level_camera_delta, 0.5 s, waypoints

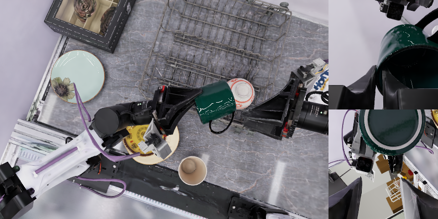R 185 517 44, -86 42 30, 32 89 -33, 49. L 75 540 96, 94 -34 6, 32 76 -56, 6. Camera 878, 0 99 12, 100 0 0

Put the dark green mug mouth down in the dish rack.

R499499499501500500499 L499489500502499496494
